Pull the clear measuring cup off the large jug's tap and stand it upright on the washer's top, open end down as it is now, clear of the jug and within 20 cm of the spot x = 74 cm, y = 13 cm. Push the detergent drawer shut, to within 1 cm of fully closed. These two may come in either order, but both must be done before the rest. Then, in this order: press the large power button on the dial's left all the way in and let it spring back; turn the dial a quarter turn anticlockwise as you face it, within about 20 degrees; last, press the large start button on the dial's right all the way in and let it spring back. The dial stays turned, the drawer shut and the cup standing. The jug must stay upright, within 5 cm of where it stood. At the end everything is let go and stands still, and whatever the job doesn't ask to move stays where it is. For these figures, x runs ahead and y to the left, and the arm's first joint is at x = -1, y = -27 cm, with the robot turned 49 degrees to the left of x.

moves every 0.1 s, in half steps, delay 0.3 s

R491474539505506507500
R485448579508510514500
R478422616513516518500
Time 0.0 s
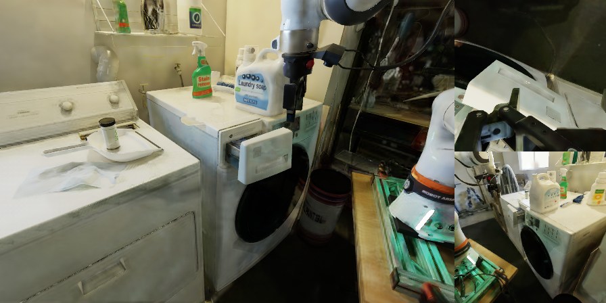C529 R551553398514599503453509412088e655456372

R477406636517518521500
R476402638516518523500
R477402636516518523500
R477404634516516523500
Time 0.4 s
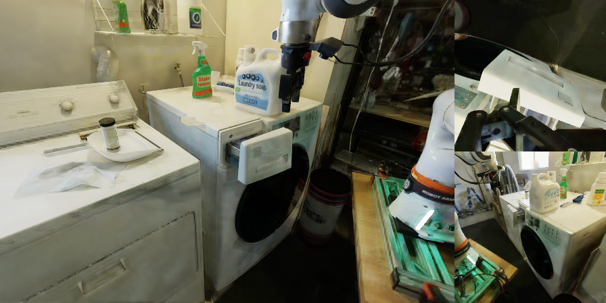C529 R548547408509599505448509415088e656456373

R477406634517516521500
R477408636517516521500
R474408638517516521500
R470412639517516519500
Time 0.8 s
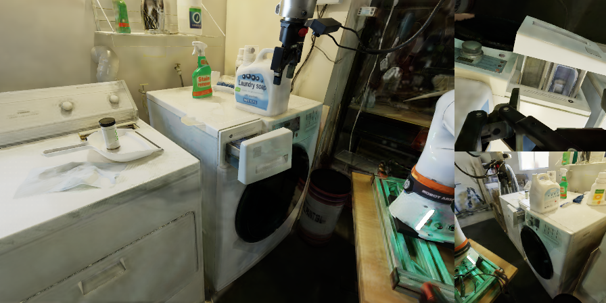C529 R545533428498599513439509421088e657457373

R468416643517516519500
R470430631513514516500
R472442619512512514500
R473450609512512512500
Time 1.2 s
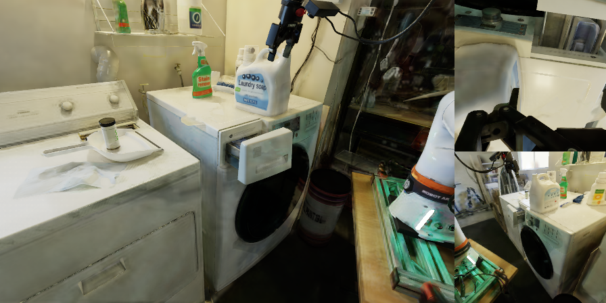C529 R542519447488597521431507428088e656456374

R478464581509508508500
R480466582509508508500
R479466586509508508500
R479464600510510510500
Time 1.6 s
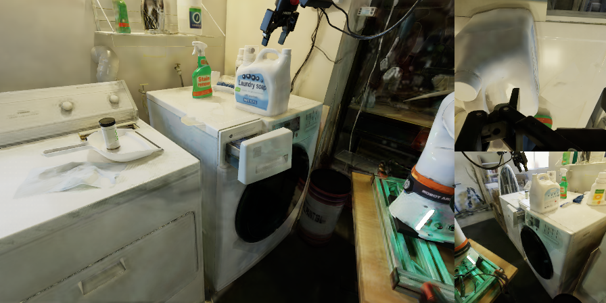C529 R539510462481594528425505434088e652456378

R484472584509508508500
R481478588509508508500
R480484594509508508500
R479484600509508508500
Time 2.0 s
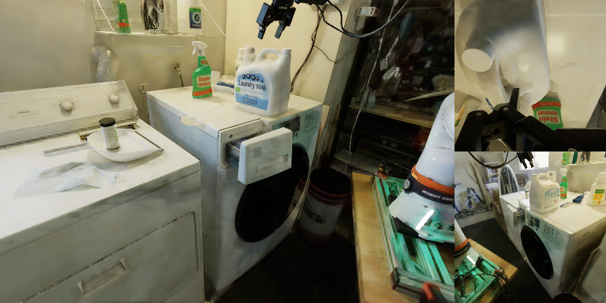C529 R536506473478592532422503437088e648456381

R483488586509506506500
R482492580507506505500
R484494570507504505500
R485494564505504505500
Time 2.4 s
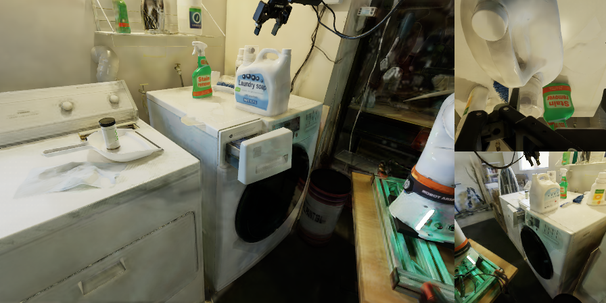C529 R534503484475590536420502440088e644457385

R488496559506502503500
R489496551504502503500
R491496543
R491496539504500503500
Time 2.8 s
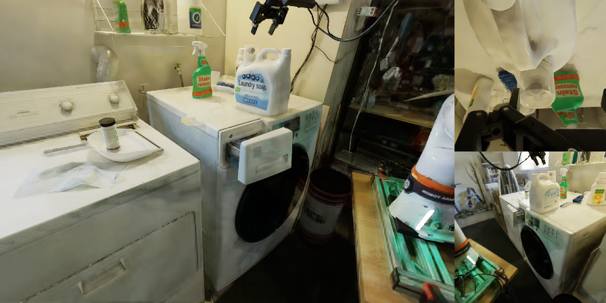C529 R532503493474588539418501443088e640458389

R492496535
R492496533504500503500
R494496534
R495496530
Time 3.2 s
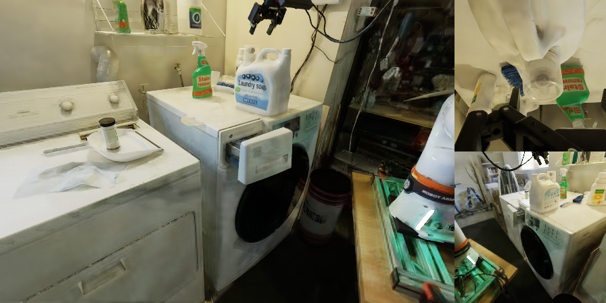C529 R531503497473588540417501444088e638458391

R496496524
R497498520
R495498515
R498498514
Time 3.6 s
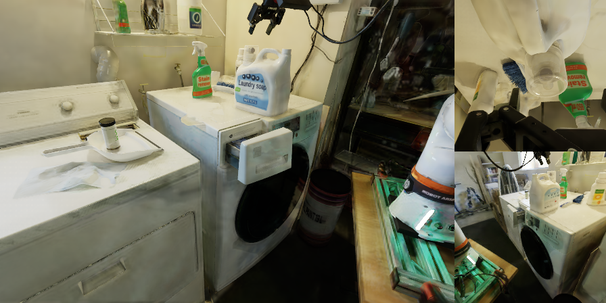C529 R531503500473587541417500445088e637459392

R498498512
R497498508
R497500504
hold
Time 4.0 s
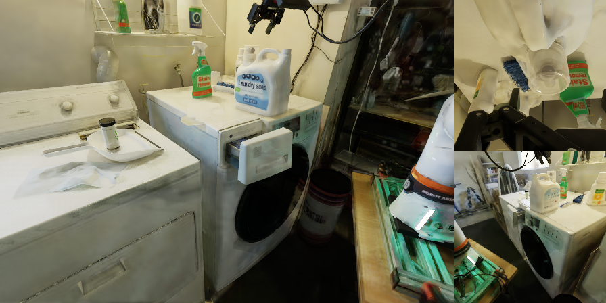C529 R531503502473587542417501444088e636459393

hold
hold
hold
R499522508
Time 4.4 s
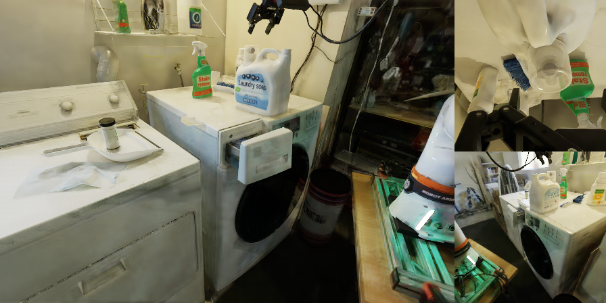C529 R530503503473587542417501444088e635459393

R495546519
R491562527
R491572529
R497554520
R498546514
R498536510
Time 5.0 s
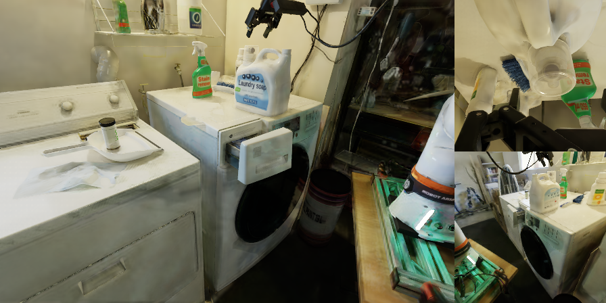C529 R529507505472587542417500444088e634460395

R497534508
R500528502
R502526502
R502524500
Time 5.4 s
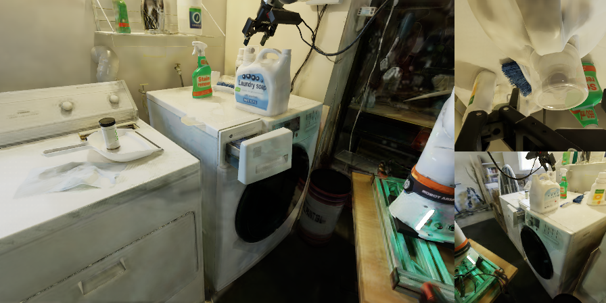C529 R527514509473587541417501444088e631462398

R502522500
R502524500
R502524500
R502524502
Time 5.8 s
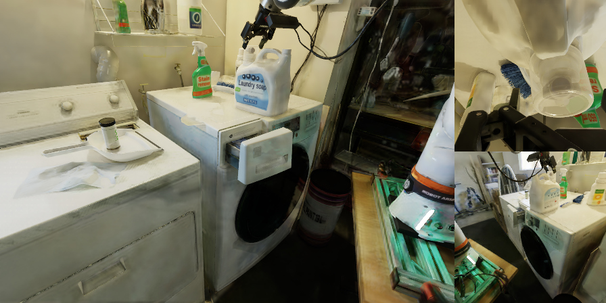C529 R526517511473587542417501444088e629462399

R504520499
R505514497500500500460
R505510495500500500460
R505508493500500500460
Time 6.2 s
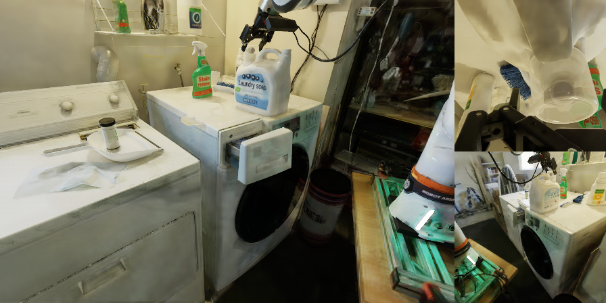C529 R525519512473587541417501444088e628463400

R507506493500500500460
R507506493500500500460
R509508493500500500460
R509508493500500500460
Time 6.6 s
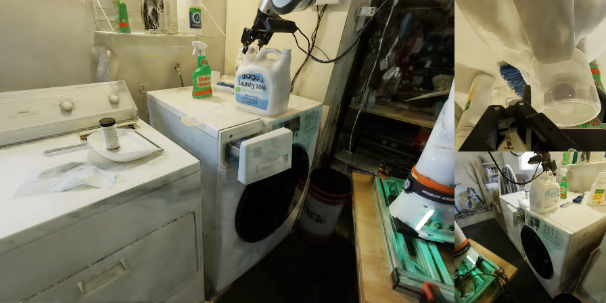C529 R525520512472587542417500444064e628463400

R509508493500500500460
R509508493
R509508493
R509508493
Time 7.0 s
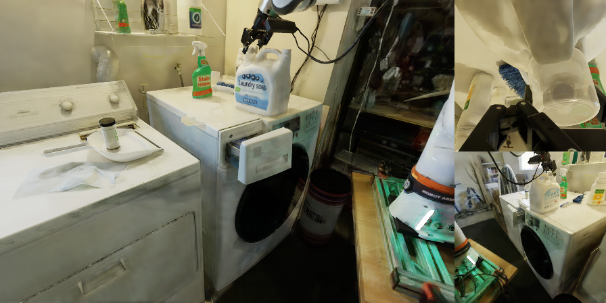C529 R525520512472586542417500444063e628463400

R509508493
R509508493
R509508493
R509508493
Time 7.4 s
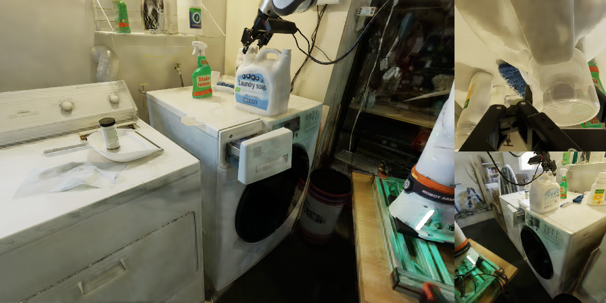C529 R525520512471586542417500444063e629463400

R509508493
R509508493
R509508493
R509508493
R509508493
R505490497
R500472500
R500444500
R500416500
R498388500
R492364501
R492392497
R488430498
R486466500
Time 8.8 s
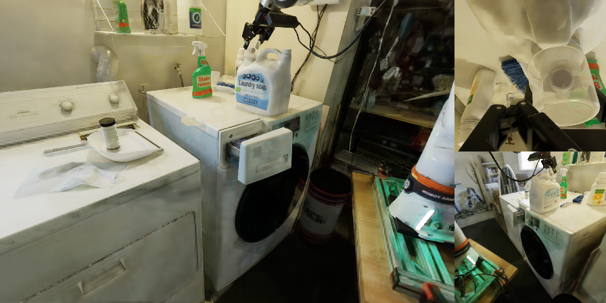C529 R526513512472586542417500444063e629463400

R484484501
R484486501
R484486501
R483482503
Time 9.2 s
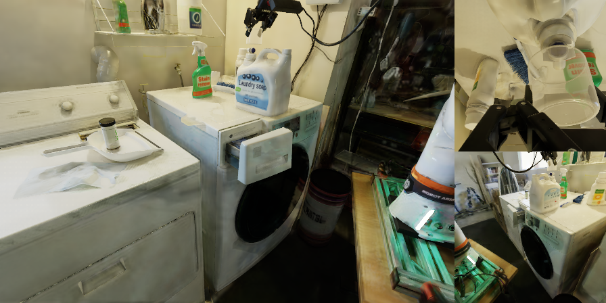C529 R527504512472586543417500444063e630462399

R485480504
R489482504
R493486503
R498492502
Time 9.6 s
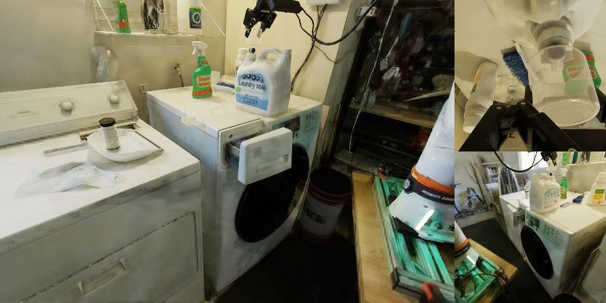C529 R526504511473587541417500444063e629463400

hold
hold
hold
hold
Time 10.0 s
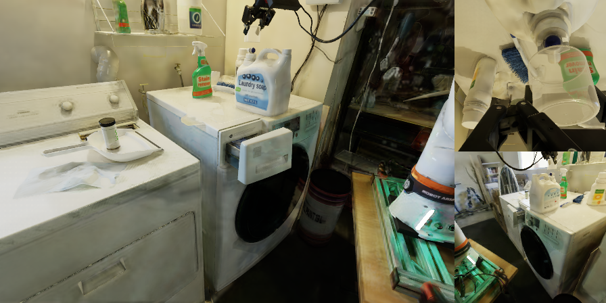C529 R525502512472587542417500444063e627463401

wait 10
R509504528500486500490
R517504556500470500490
R518502560500472500490
R520500583502468500490
R513498591504462501490
R503496576504468501490
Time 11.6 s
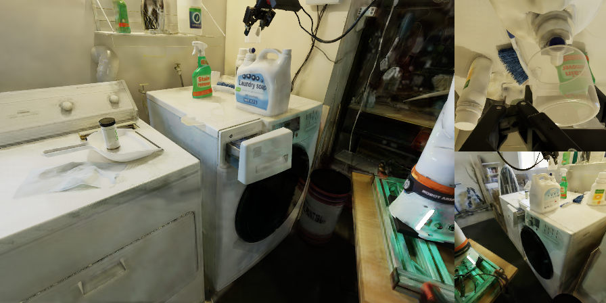C529 R526503514469587538422500438063e628464402

R506502584502464500490
R506506586502460500490
R501504575502466500490
R504514584502466500490
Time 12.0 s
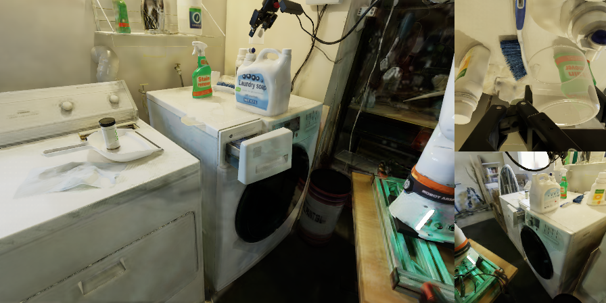C529 R530504524463587532434500425063e627466408

R504524586502464500490
R501524579502466502490
R502536582502468502490
R502548582502470502490
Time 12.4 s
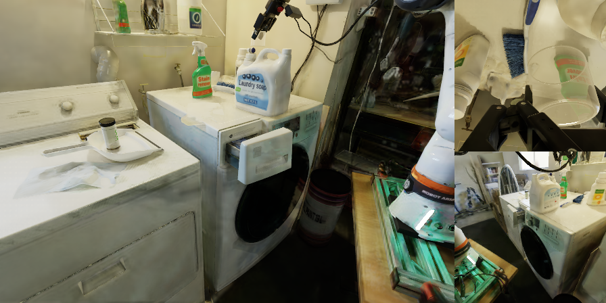C529 R533507534458587525448500414063e624472417

R503558580502468502490
R499542565502478502490
R498550557502482502490
R498558548504486503490
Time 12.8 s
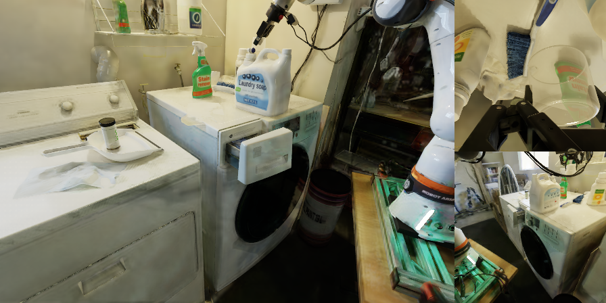C529 R535514543455587517463500407063e622480427

R498570544502486502490
R500554536501490504490
R500558535501494504490
R501564533503496505490
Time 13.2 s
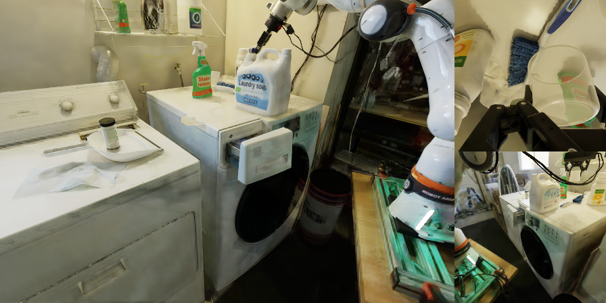C529 R536524550454588513473500404063e621489436

R500576535505496505490
R499562528505498505490
R500570526
R502574525504500503490
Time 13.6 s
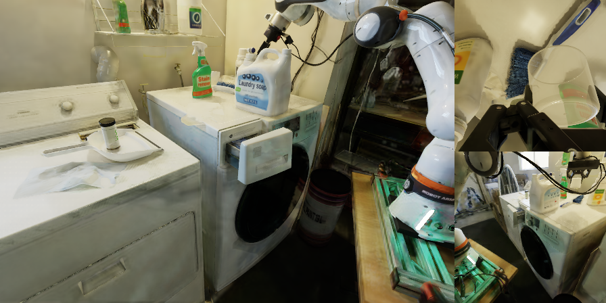C529 R537534553453588510477499403063e621493439

R504584525504498503490
R503568521
R503572521
R503570519
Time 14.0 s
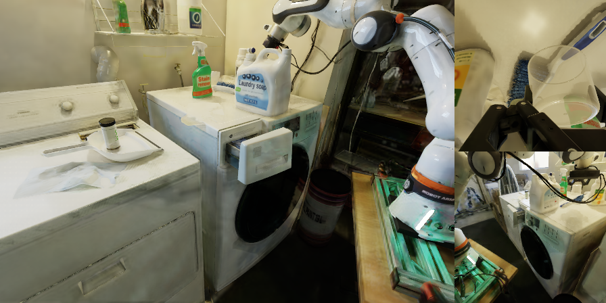C529 R537545555452587509479499402063e621496441

R501556516
R502554514
R500548512
R500544510
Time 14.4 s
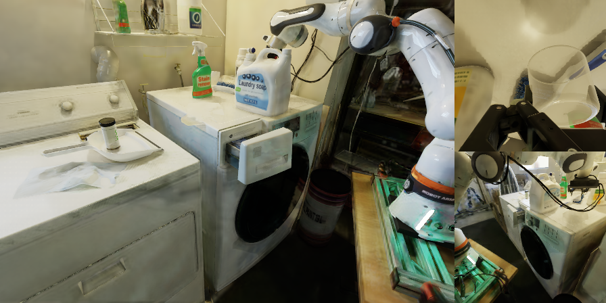C529 R538557557452588509480499402063e621498442

R500530510
R500526510
R500522510
R500520510
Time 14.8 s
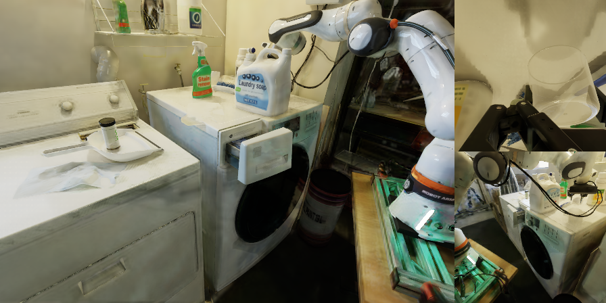C529 R538564557452588509480499402063e620500443

R502522511
R502522511
R502522511
R500522510
